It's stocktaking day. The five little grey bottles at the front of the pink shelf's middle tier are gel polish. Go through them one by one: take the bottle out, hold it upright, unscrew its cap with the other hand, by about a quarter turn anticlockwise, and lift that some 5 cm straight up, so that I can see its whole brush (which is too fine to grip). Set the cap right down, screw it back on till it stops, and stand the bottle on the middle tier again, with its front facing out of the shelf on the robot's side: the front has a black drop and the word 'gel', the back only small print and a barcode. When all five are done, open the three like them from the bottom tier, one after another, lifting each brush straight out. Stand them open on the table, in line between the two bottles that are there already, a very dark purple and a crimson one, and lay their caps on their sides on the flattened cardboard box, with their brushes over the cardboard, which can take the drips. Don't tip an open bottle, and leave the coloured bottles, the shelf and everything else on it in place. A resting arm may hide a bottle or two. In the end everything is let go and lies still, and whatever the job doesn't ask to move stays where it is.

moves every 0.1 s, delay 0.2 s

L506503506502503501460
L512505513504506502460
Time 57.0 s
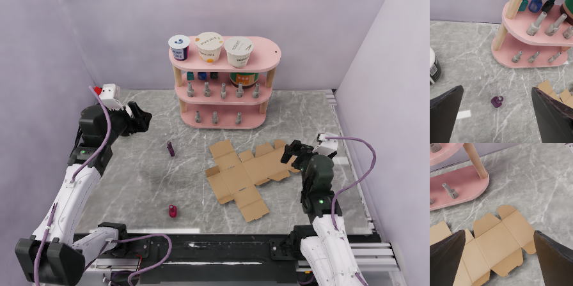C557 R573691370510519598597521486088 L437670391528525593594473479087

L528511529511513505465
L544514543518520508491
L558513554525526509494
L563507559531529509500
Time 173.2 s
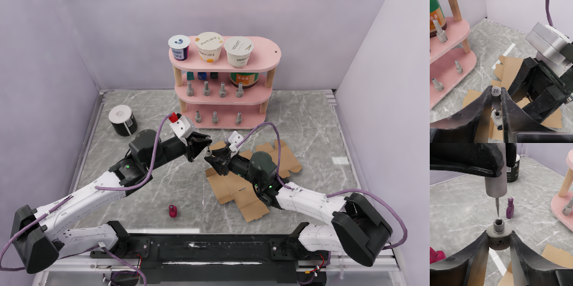C557 R494687364415497553553499585027 L497664363585503552552500414012

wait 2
L499503500
L499506500
L499516500
L498525500
L498535500
L498537500
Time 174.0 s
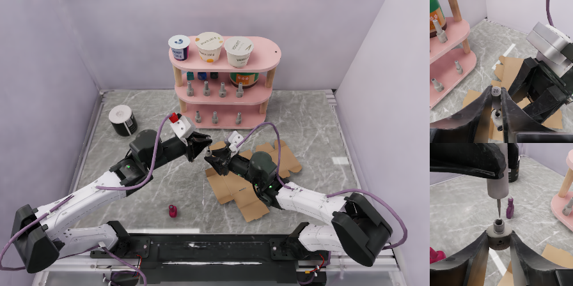C557 R494687364415497553553499585027 L497666364585503552552501414012

L499527501
L499519501
L499511501
L499508500
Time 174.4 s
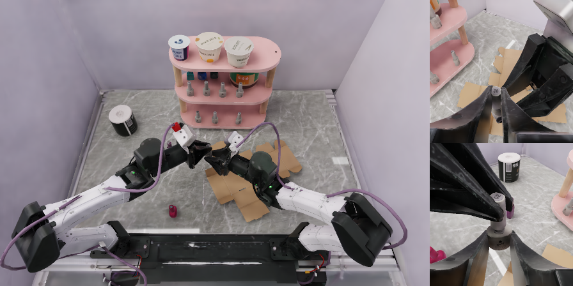C557 R494687364415497553553499585027 L497675363585504552552500415012

L499506500
L499507500
L498507500
L499507500
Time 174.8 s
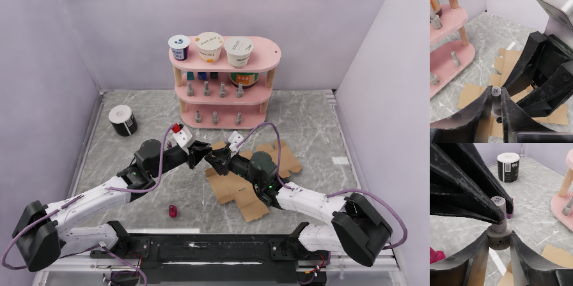C557 R494687364415497553553499585027 L497676364585503552552500415012

L499505500
L500504499
L500504499
L500504499
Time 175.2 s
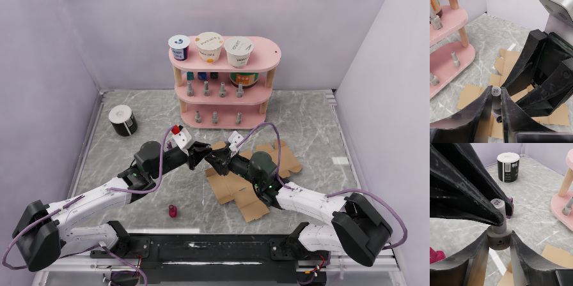C557 R494687364416497553553499585027 L497676364585502552552501415012

L499504500
L499504500
L500504499
L500503499
L500503499
L499503500
L500503500
R500499499501499500490 L500504499
R500499499501498500490 L500505499499502501490
R500499499501491500490 L500506499500509501490
R499499498501485500490 L501507498500515501490
R498498497501476501490 L501506498500523501490
R497495497501471502490 L502503497500529500490
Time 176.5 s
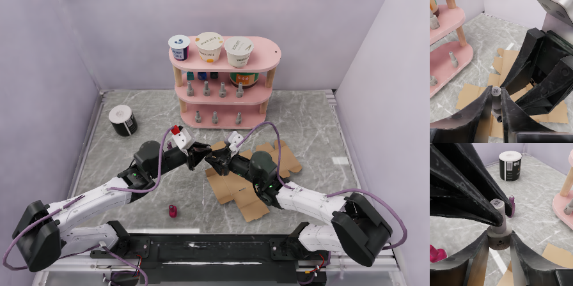C557 R494687363415498552552499585027 L497677363586502550550501414012

R498491496502467503490 L502498495501533499490
R499486494503465504490 L503493494501536499490
R499484492504464505490 L503490491502538498490
R500485489504462505490 L503490488502539498490
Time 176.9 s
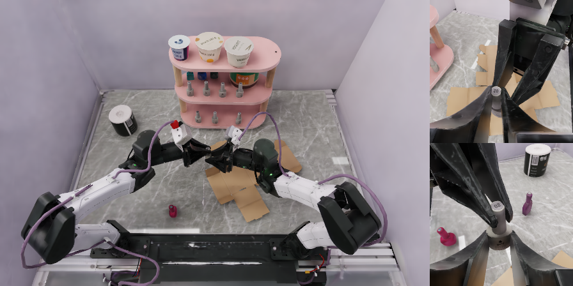C557 R493691365404501526526503596027 L497681364597504526526498403012

R500487486504463504490 L502489486502538499490
R500487484504463504490 L502487484501537499490
R500488483503470503490 L502487484501530499490
R501491485502478502490 L501489485501523499490
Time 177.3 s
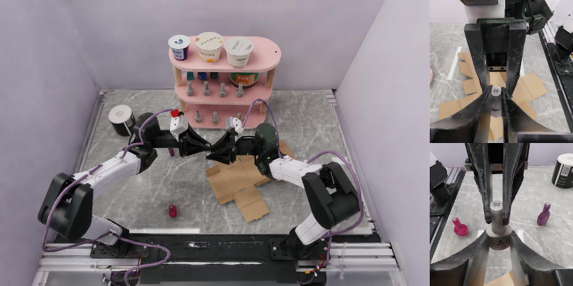C557 R493689367400497496496503600027 L498679366600502495495498400012

R501495486501486500490 L501493487500515500490
R501495490501492500490 L501493491501510500490
R501496491500494500490 L501494492500508500490
R501498492499496499490 L501496493500507500490
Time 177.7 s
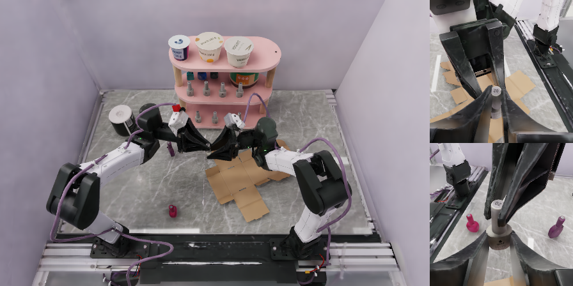C557 R493687365403495478478500597027 L498677364597501478478499403012

R501500493499496499490 L502498493499506500490
R501500493499496499490 L502499493499506500490
R500500494499497499490 L501498494499505500490
R500500495 L501498496500503500490
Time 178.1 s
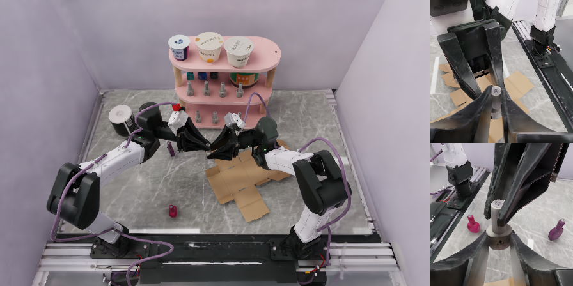C557 R493686365403494476476499597027 L498676363597501476476500403012

R499500497 L501498498
R499500498 L501498499
L500498499
L500498500
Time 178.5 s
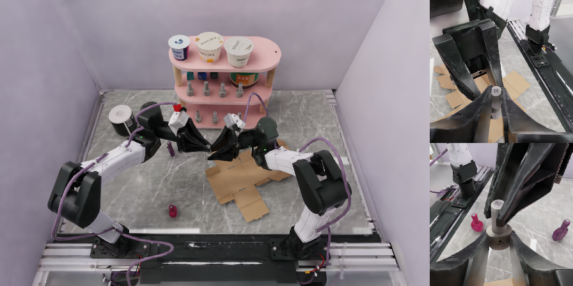C557 R493686363404495474474500596027 L498676362596501472472499404013

L500498500
L501498500
L501498500
L501498500
L500498501
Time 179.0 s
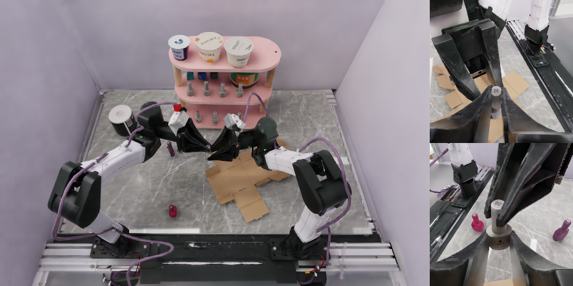C557 R493686363404495473473500596027 L498677362596501471471498404013

L501498501
L501498501501500500514
L501498501501500500514
L494497503501498500513
R501502504 L488497507501495499500
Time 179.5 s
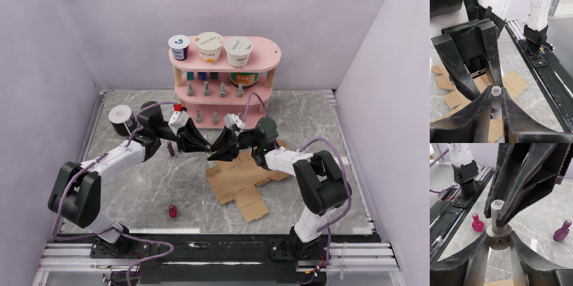C557 R493686362404495472472500596027 L498676361595501470470498405019

R502503506 L471493513501491499500
R502503506 L457489516502488499500
R504502508499505499490 L450488516502487499500
R506502510499507499490 L452489514501487500500
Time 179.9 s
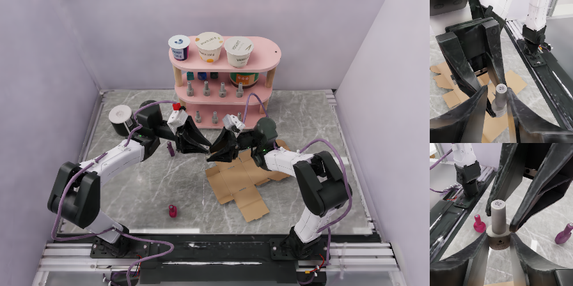C557 R492686361404495471471499596027 L495675362596501472472497404025

R515500521499520500490 L468497506499492501500
R524496533499532501490 L481504501496496501500
R534497544498545501490 L491507500497498501500
R538499552498552500490 L494506500498498500500
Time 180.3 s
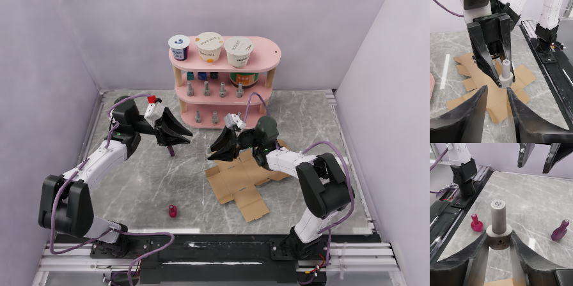C557 R494685364402495478478499598027 L482670367599500483483501401025

R540502558497557500490 L495506501498497500500
R543505562496559500490 L495506501498497500500
R546508564496561500490 L495506502499497500500
R550508565496562500490 L496504502
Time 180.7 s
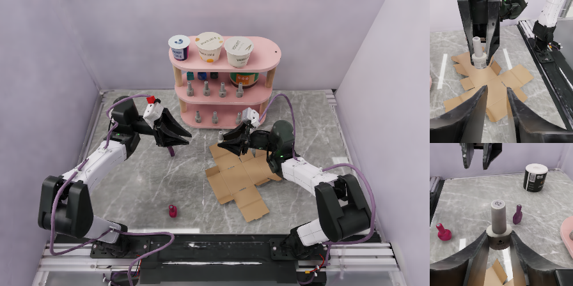C557 R504681373402494516517497599027 L482670367598500482482500402025

R553507564497562500490 L497501502
R554505561498562500490
R554502558499562500490
R556496557501562501490
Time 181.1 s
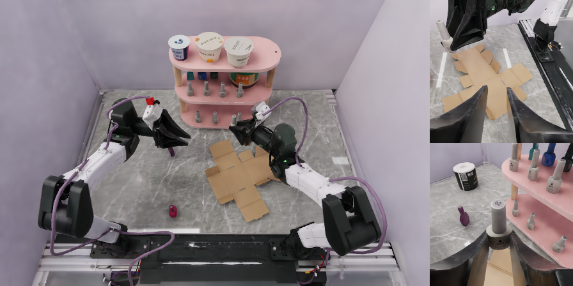C557 R518681391430496571571499570027 L481672367599500483483498401025

R556492560502561501490
R556489559503559501490
R549490559504548501490
R541492557504536502490
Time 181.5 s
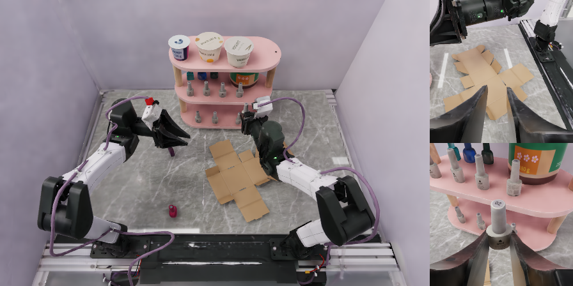C557 R530682406476499597597497524027 L481672367599500483483500401025

R530496555504523502490
R523497554505514502490
R518500543505508502490
R510503532504504502490
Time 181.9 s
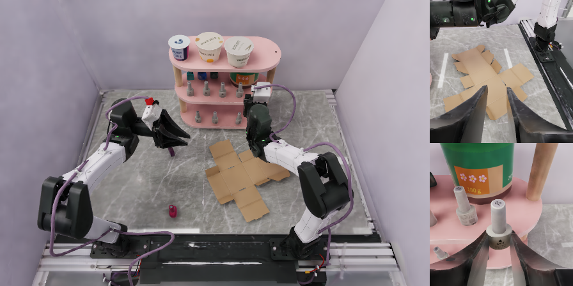C557 R539682422508499600600495491027 L481672367599500483483500401025

R504507518505501502490
R500507512506500502490
R499504509507500503490
R500503507506500503490
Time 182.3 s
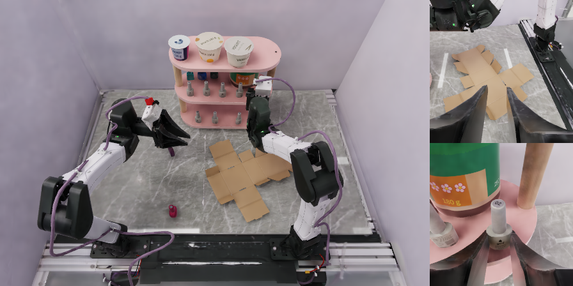C557 R543686430514500599599494486027 L481672367599500483483500401025

R501501505505500502490
R501501504505500502490
R501502504504500502490
R501502504504500502490
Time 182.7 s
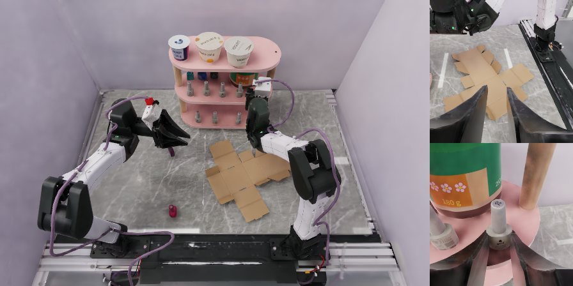C557 R543687431514498599599495486027 L481672367599500484484500401025

R501503504504500502490
R501503504504500502490
R501503503503500502490
R502503502
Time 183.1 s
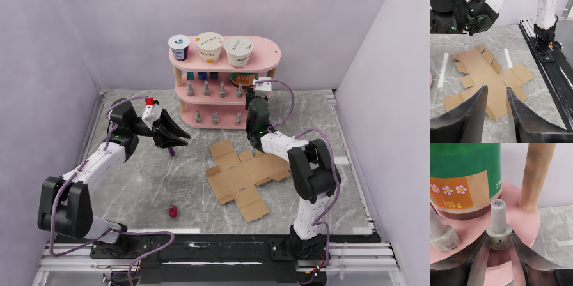C557 R543687432514497599599496486027 L481672367599500484484499401025

hold
hold
hold
R498501500
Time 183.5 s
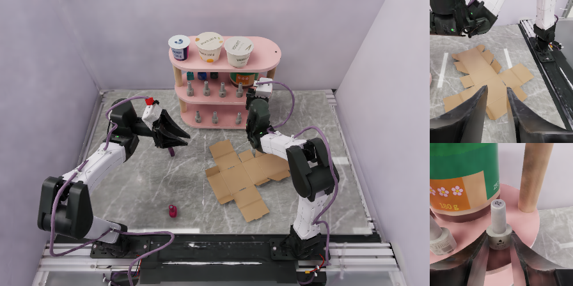C557 R543687432515495599599497485027 L481672367599500484484499401025

R498502500
R499502500
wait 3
R500500500499500500520 L495503494500495500500
R500500500499500500520 L490507488500490500500
R499500500499500500519 L477515471500477500500
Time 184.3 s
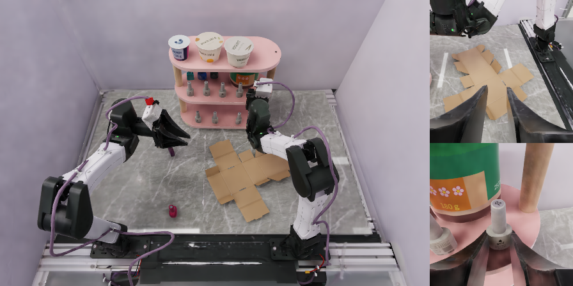C557 R543687432514494599599498486027 L481672367599500484484499401025

R500500500 L467518459503467500500
R500494500 L458522451504457501500
R500487500 L455524452504452501500
R498484491 L458526463501455501500
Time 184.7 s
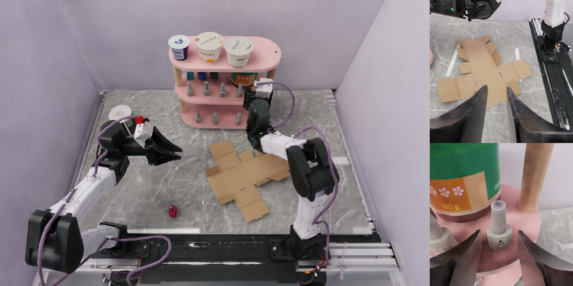C557 R543687432514495599599498486046 L473678355600501506506497400025

R497478482 L462531473495460501500
R489472461503502500500 L474528491491472501500
R483470442504504501500 L483529504486481501500
R461476443503512501494 L491524509488489502500
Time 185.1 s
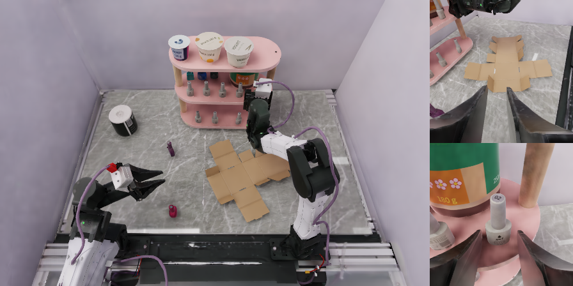C557 R543688431514498599599496486046 L460680339589494544545510411025

R448481456502521500494 L495515507492494501500
R448490479501528500495 L498506504497497501500
R455496497500533499500
R483502509499529499500
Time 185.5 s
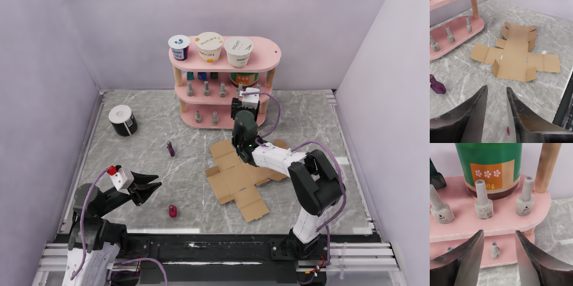C557 R527682416518495598598498482041 L457687340583501556556500417025

R504503513499523499500 L501497500
R518498509499516499500 L501497500
R517492507500511500500 L501497500
R511491505501507500500 L501497500
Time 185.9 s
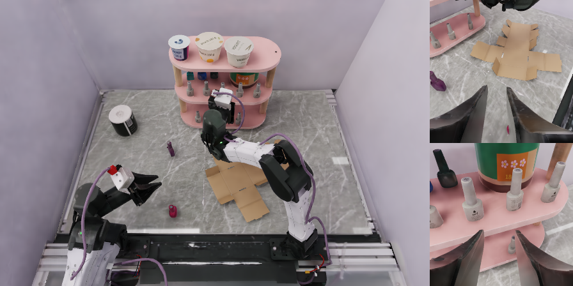C557 R515686418537495593593496463041 L456687341582502557557499418025

R506494502500504499500 L501497500
R503496501500503499500 L501497500
R503495501500503499500 L500497500
R503495501500503499500 L500497500
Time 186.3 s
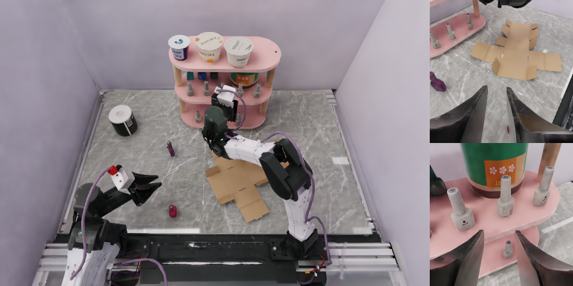C557 R518684419541495591591497459041 L456687341582502557557499418025

R503496501500503499500 L500497500
R502496501 L500497500
R502497501 L500498500
R502498501
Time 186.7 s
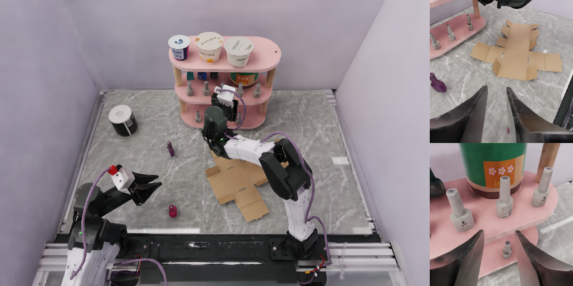C557 R519684419542495591591497458041 L457687341582502557557500418025

hold
hold
hold
hold
